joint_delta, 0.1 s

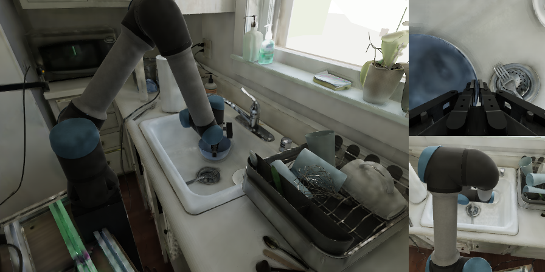R joints -181 -47 118 -164 -86 29, 527 146 -119, 4 7 -100, -50 -86 -8, 6. Camera 82 -623 555, 38 75 -54, 89 -46 -1

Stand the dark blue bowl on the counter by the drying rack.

R501469503529498501494
